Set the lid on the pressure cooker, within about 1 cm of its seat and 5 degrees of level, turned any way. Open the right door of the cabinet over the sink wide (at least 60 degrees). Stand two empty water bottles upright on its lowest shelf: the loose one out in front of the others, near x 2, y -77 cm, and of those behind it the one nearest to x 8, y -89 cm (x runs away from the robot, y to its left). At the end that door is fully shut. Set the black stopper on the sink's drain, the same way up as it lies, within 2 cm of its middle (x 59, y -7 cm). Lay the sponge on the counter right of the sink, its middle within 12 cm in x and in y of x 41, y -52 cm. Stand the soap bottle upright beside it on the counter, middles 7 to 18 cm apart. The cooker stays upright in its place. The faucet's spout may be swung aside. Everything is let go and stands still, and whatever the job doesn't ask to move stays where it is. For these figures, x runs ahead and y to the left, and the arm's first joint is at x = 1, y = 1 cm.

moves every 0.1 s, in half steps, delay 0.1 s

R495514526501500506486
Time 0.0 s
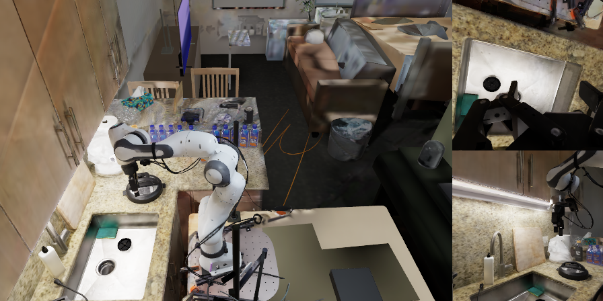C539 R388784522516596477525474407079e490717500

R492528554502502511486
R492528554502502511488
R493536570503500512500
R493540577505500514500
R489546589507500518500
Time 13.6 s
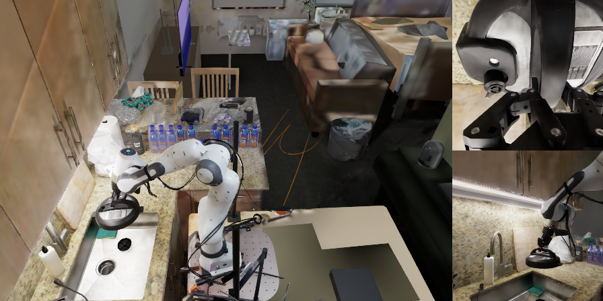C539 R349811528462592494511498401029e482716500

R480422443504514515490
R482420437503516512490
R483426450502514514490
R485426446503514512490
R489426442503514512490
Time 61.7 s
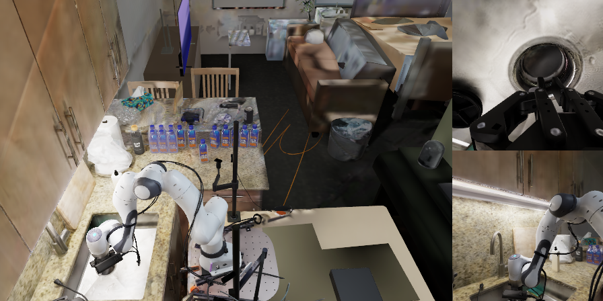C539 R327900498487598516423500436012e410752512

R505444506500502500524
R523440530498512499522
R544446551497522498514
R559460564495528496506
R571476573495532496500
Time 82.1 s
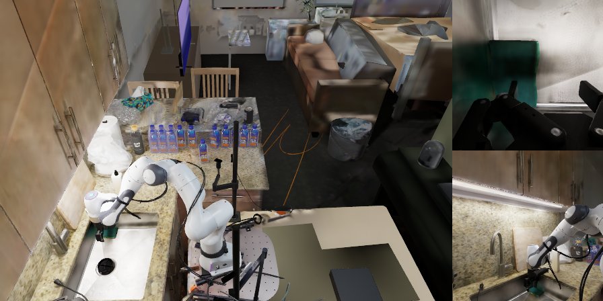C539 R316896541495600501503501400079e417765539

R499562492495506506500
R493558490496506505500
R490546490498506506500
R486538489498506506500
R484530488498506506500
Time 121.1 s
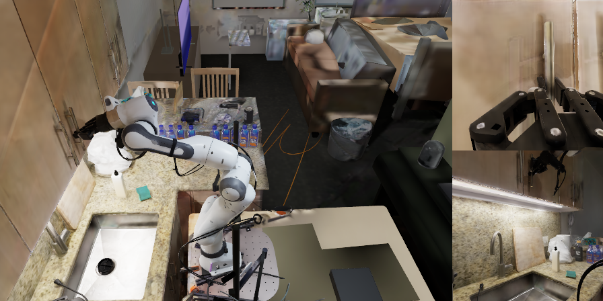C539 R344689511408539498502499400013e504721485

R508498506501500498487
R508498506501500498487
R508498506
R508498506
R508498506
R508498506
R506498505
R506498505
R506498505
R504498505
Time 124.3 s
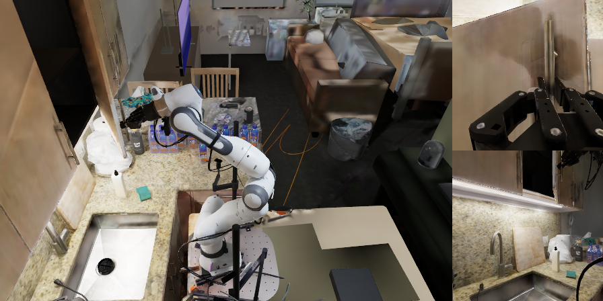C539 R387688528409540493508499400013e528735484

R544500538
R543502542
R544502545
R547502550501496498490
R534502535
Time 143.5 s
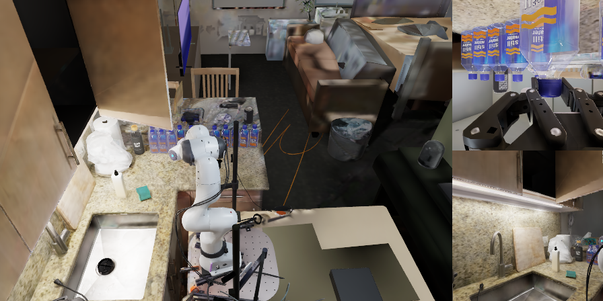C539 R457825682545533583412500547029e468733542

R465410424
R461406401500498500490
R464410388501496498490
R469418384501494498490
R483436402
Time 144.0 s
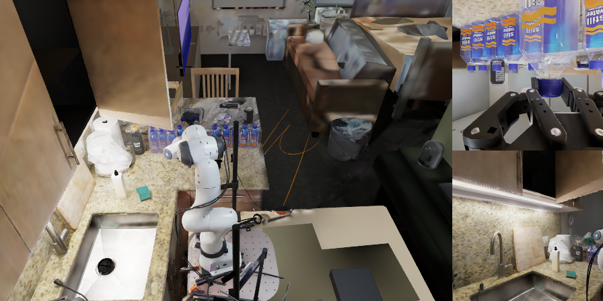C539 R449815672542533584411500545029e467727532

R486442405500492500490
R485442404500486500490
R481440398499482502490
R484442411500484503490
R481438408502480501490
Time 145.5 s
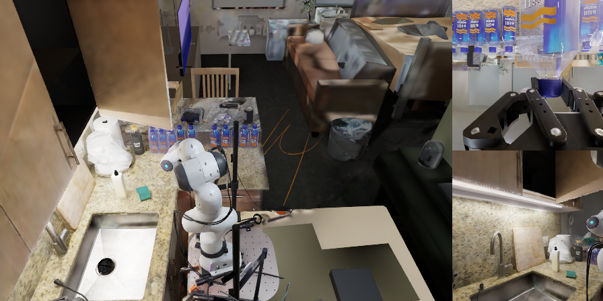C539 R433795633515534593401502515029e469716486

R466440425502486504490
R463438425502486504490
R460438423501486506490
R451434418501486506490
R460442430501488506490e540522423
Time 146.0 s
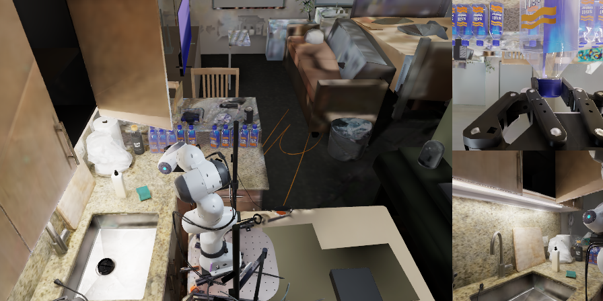C539 R425788622506533594400502506029e471718473

R455440429502488504490e542524424
R452440427501486506490
R446438425501486506490
R458442436501488506490
R454440435501488506490
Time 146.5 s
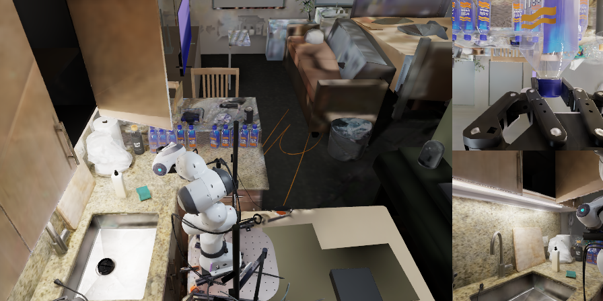C539 R416780612499533594400503498029e475721463

R448440433501488506490
R438438429501486506490
R448444436501488506490
R448444436501488506490
R448442436501488506490
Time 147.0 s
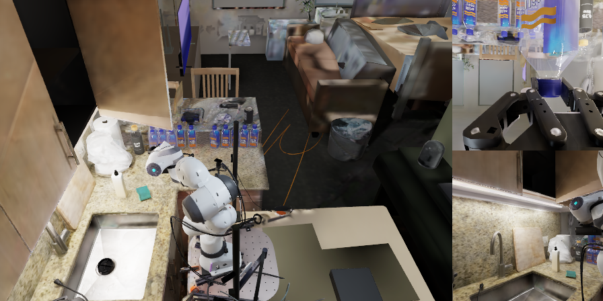C539 R406773602493534594400503491029e480724457

R441438431501488506490
R453444442501490506490
R440428430504488505490
R424414421502486504490
R410392410502480504490e566512502
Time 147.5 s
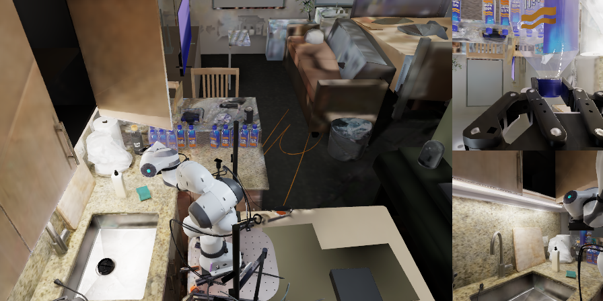C539 R395766593485534593401502483029e486726454

R403378403501476506490
R406368405501472506490
R414364411501468506490
R424356421499464504490
R431352426496462505490
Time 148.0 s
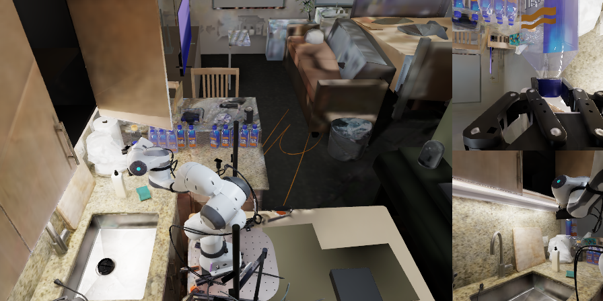C539 R377748576470532590406503467029e495727456

R439344432496458505490
R441340436495454504490
R446338442495450504490
R447336448495448504490
R450332453495446504490
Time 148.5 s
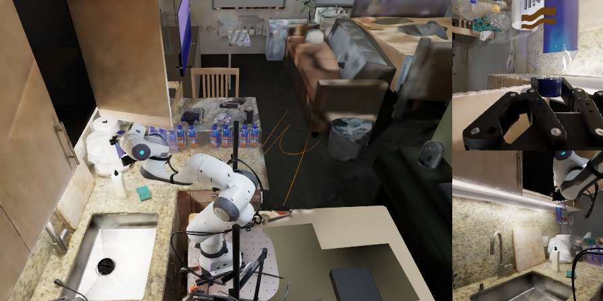C539 R366722563447532579418503443029e504726466

R454330455495444504490
R455328456496442502490
R457328458494442501490
R457328458494442501490
R457326458494442501490
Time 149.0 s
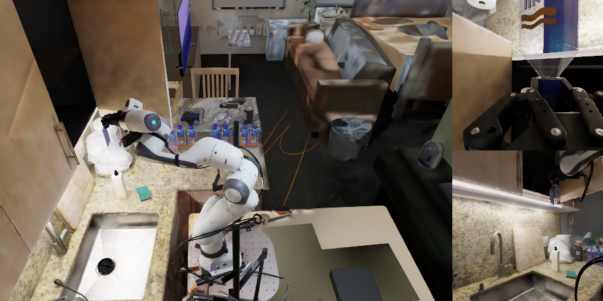C539 R359694554424533556441502419029e509723485

R456324459496442502490
R456324459496444502490
R459336464496450502490
R463348470498454503490
R470388483498470503490
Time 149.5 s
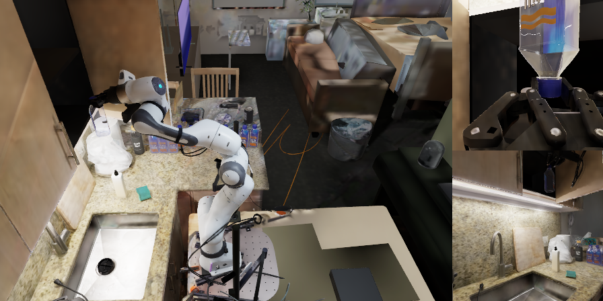C539 R353667545410534527471501404029e502721502

R480424493500482503490
R489454502499492502490
R496470505498494503490
R502476507496494502490
R506478509495494504490
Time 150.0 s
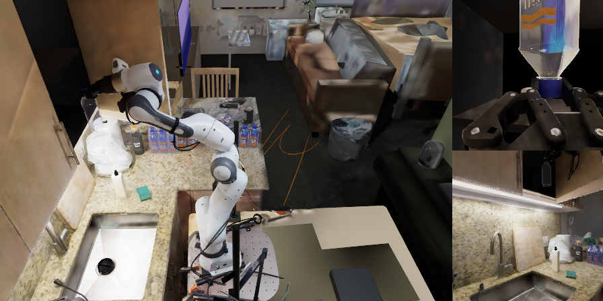C539 R349658543408534520479502402029e493719506

R507482508498496503490
R505488504
R501496498
R498500496
R498504499
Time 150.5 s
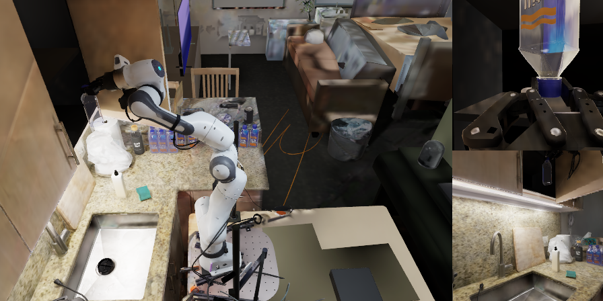C539 R350655544407533518481500402029e492718507

R500504500
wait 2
R471504506
R442506511
R443504512
R426498515
R415492517
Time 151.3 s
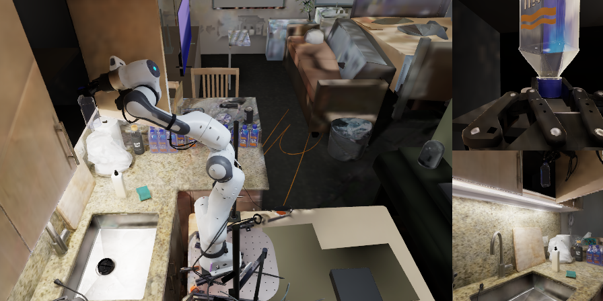C539 R345658545408535517482500402029e488718507

R417488518501502506490
R407486521502502507490
R406486522502504507490
R412484521504504505490
R420484520504506505490
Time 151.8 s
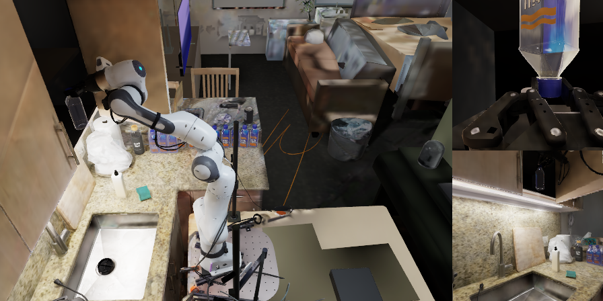C539 R330660547408535515484498401029e475717505

R433482520505506506490
R444482518504506505490
R461484518505506504490
R472490517505506504490
R481498516
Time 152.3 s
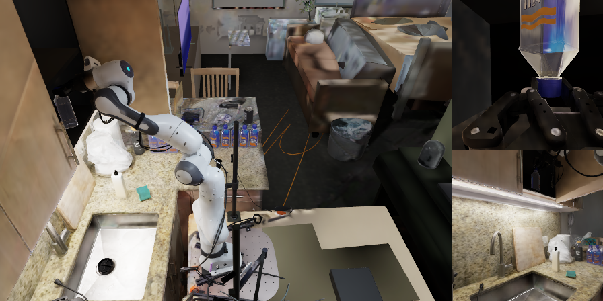C539 R319659548407534515483499401029e462717501

R489506514
R494510518
R498508519
R498512519
R498518519
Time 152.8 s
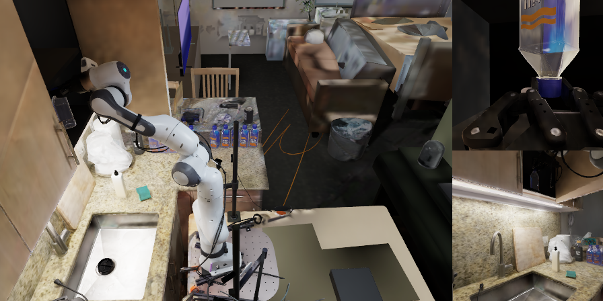C539 R317660548407534516483500401029e459717501

R501518518
R504514515
R506508512
R508504509
R508504509
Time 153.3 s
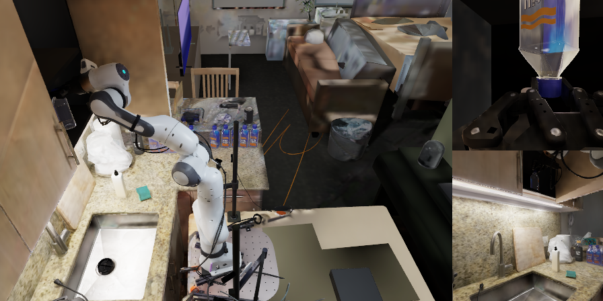C539 R316662549408534517482501402029e460717501

R508504509
R508506506
R506506505
R503504502
hold
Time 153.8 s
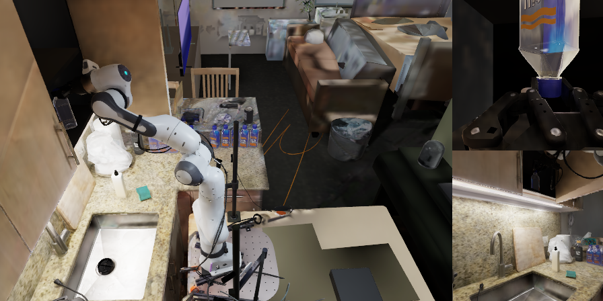C539 R317662550407533518482501402029e462717501

hold
hold
hold
R498502503498500499524
R498502503498500499524
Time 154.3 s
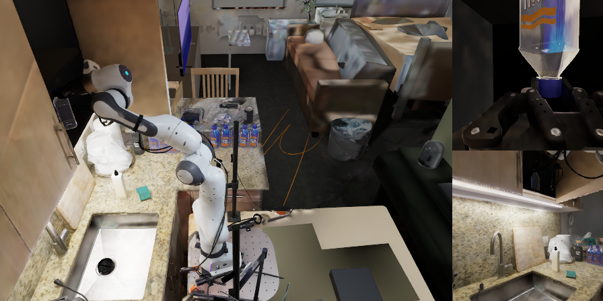C539 R317662550407532517482500402029e463717502

R498502503498500499524
R498500503500500500517
R498500503500500500509
hold
hold
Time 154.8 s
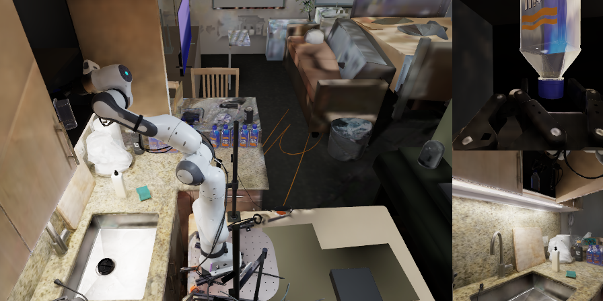C539 R317663550407533517482500402053e463717502

hold
hold
hold
R500496500
R500496500
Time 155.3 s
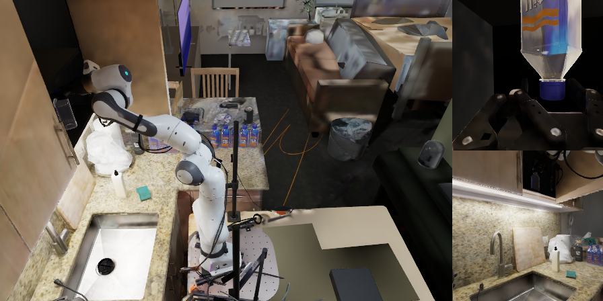C539 R317663550407533517482499402053e462717502

R500496500
R500496500
hold
hold
hold
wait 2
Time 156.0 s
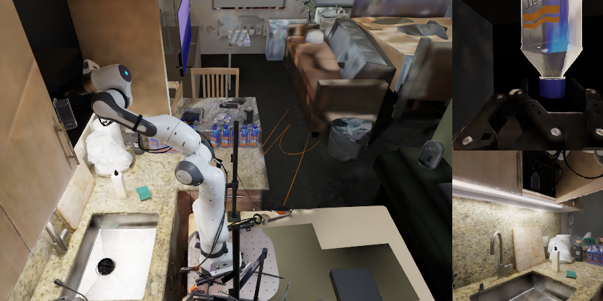C539 R317662550407532517482500402053e462717502

R530500493
R560500487
R564502485
R582506477
R594510471494496501500
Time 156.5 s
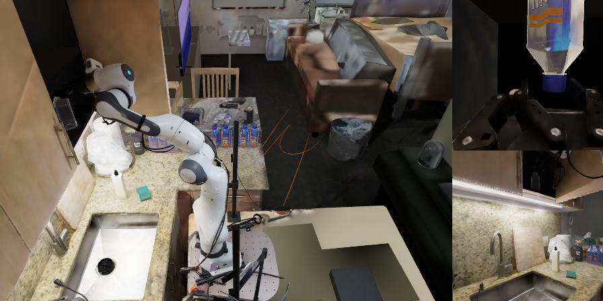C539 R321661551407532520480502402053e467717503

R606516465494496498500
R589516464496496499500
R588534463496500499500
R586552465494504498500
R592566464494506498500
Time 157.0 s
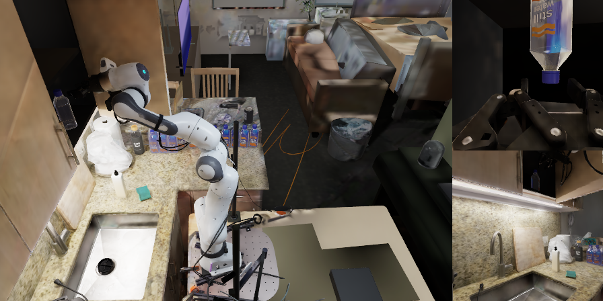C539 R336661550408533520480501402053e482717505

R571554465
R558568469497508500500
R545582474499512502500
R535600476499518502500
R526582475499514504500
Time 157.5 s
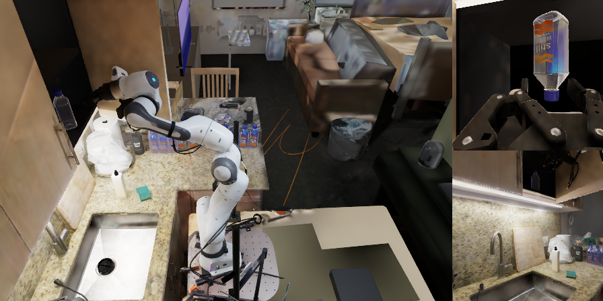C539 R346671549410537524474500403053e495719504

R525586474499514504500
R525588476499516504500
R528598479500520503500
R525578476502516504500
R526582475502516504500
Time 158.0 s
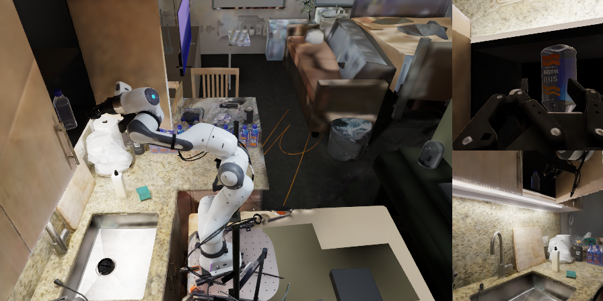C539 R348687550414539534463499407053e503721499

R526584475501516506500
R528596476499518504500
R525578474502514504500
R525580474502514504500
R525582474502516504500
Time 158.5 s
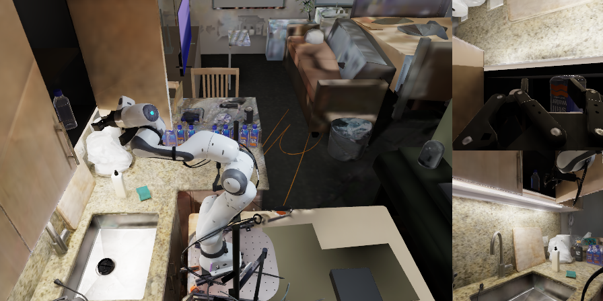C539 R351702551419540542453499412053e507722492

R526592475502518504500
R523576472502514504500
R525578474502514504500
R527582478502516504500
R530592480502518504500
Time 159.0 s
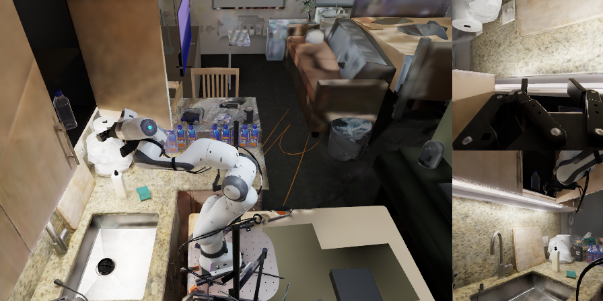C539 R353716551425542550444499417053e508723485

R524576478504514505500
R527578480504514505500e513518432
R532580484502516504500
R536590489503518502500
R531572486503514502500
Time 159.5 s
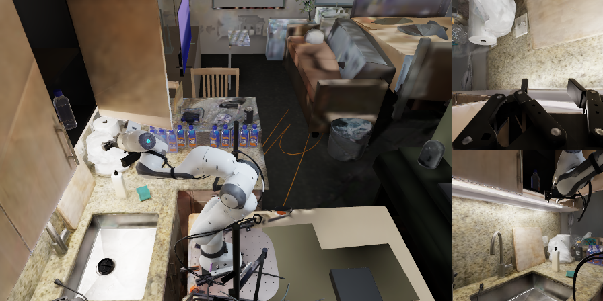C539 R357730554432544558435499424053e507724476

R533572490503514502500
R536574495500516503500
R543582500500518503500
R535568494502514504500
R538566499503514502500
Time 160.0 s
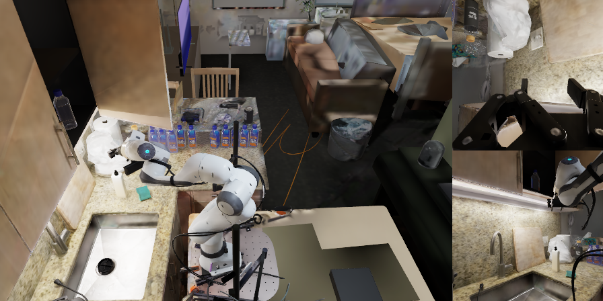C539 R362744558440547565426498433053e506725469

R542568504500514503500
R549574512500518503500
R539560504500512503500
R541558508502514501500
R545558514502514501500
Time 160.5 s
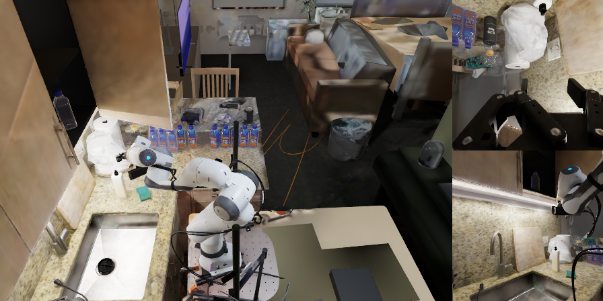C539 R369756564449551569419498442053e504726464

R552564521499516502500
R542552511502512501500
R544550515499512502500
R546550519499514502500
R553554530497516500500
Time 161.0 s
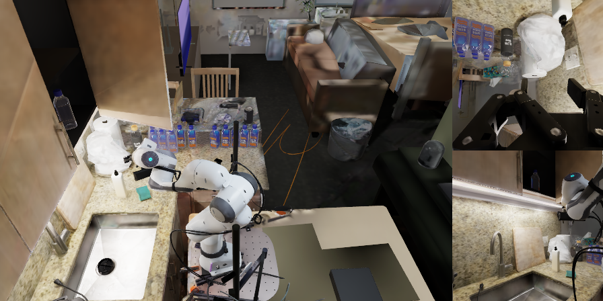C539 R377765571457554572413497451053e501726462

R542546521499512502500
R544546525499512502500
R544548531497512500500
R550552540496514499500
R538544529497510500500
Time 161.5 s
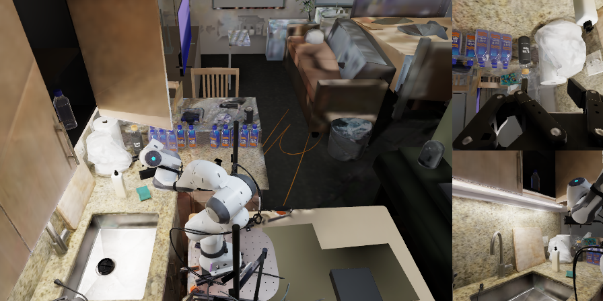C539 R387772580466558574408497461053e498726460

R537546530497512500500
R539548532496512502500
R546554539494514501500
R534544528496510502500
R533546530496510502500
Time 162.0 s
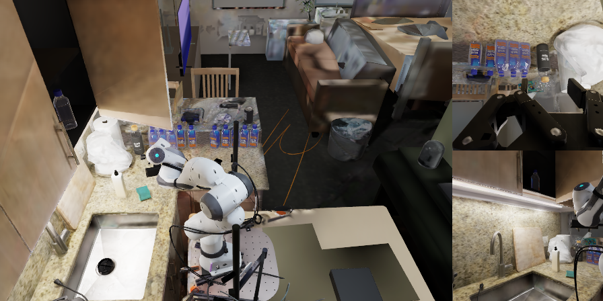C539 R397780590476562574404497472053e494724462

R533546532496510502500
R540550540496514499500
R529540532497510500500
R528540536497510500500
R527540540497510500500
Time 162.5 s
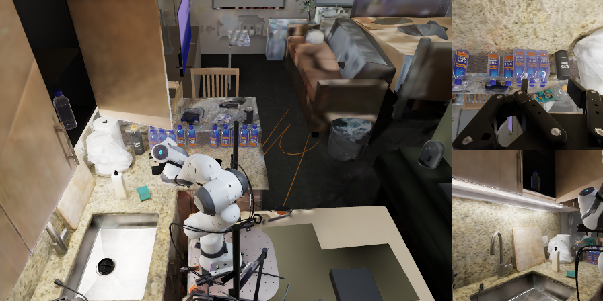C539 R407788598485567573402497482053e489721465

R534544548496512502500
R522536537497508500500
R520536543499508502500
R520536547499510502500
R525540556499512502500
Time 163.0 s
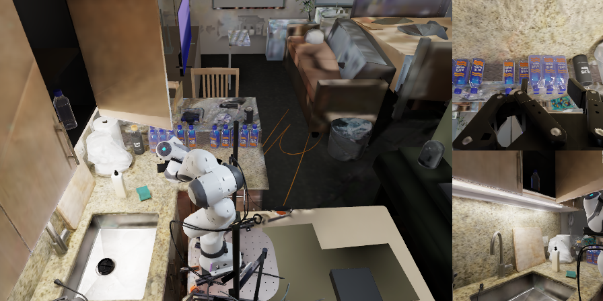C539 R416795607493570571400498491053e484719471

R516532545499508502500
R512534551502506501500
R510534557504506501500
R515536566504508501500
R504532551503506502500
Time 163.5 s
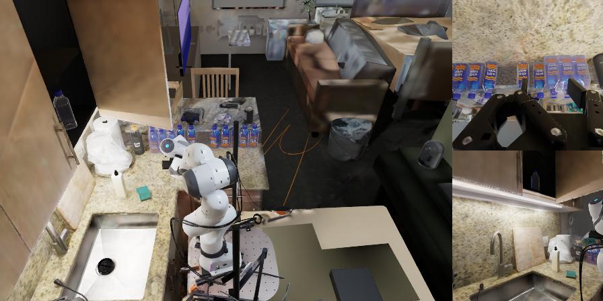C539 R424801618500571570400500501053e478716480

R498530556503504502500
R493530562506504502500
R496530572509504502500
R488526556509502502500
R484526561510500503500
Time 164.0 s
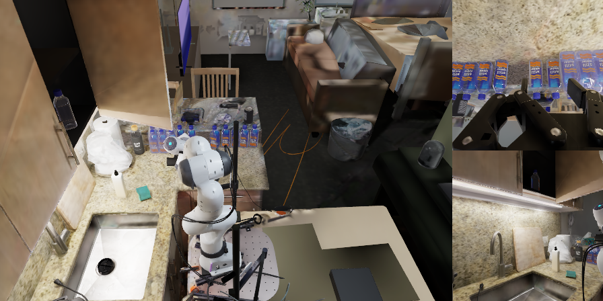C539 R431806631507570571400501508053e473716493

R481526566510498503500
R483524577512500504500
R478522559509498504500
R474522565512496504500
R470520570515496504500
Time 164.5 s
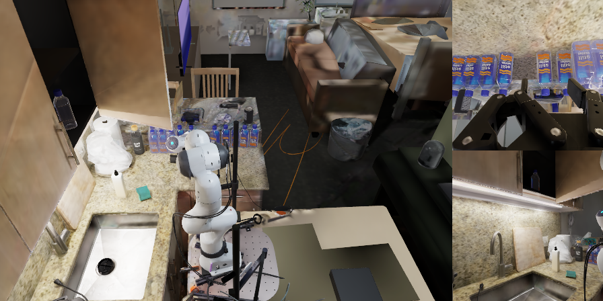C539 R435810645511566574401502512053e470717506

R472518581518496503500
R472516564512496504500
R471514568515496504500
R471512573517496500500
R471510583522494501500
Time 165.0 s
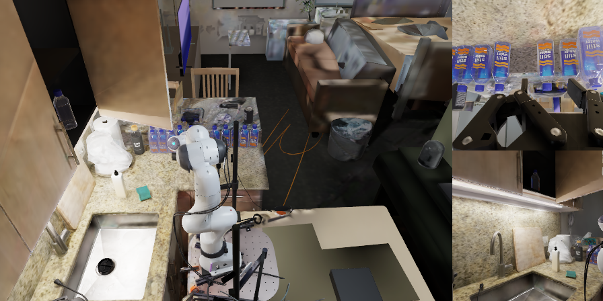C539 R435813659512560579401502513053e468721519

R469510564516494502500
R467510570516494502500
R467510575519494502500
R465508584522494501500
R464508565519494502500
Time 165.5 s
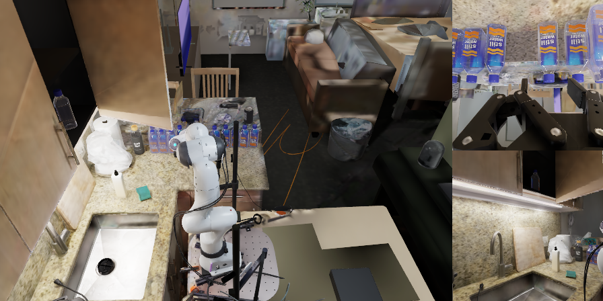C539 R436815674513551585401502514053e467726531

R461510568519494502500
R460510570519494502500
R457506570519492502500
R456506565516492502500
R456504542513492502500
